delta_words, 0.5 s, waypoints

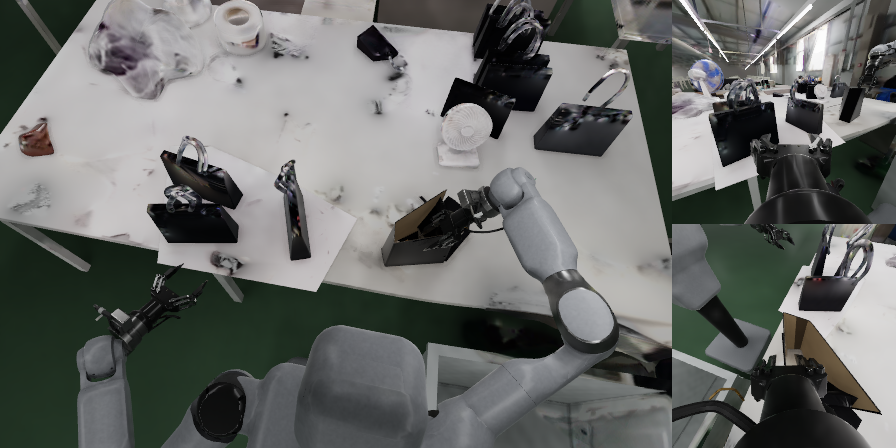R 257 1078 471, -55 83 -11, -20 0 98, 43. L -390 1094 381, 52 29 80, 84 -1 -54, 88. Camera 1269, 0 90 44, 100 0 0

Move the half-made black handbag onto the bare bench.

R left 1 near 1 tipaway 0 close 43
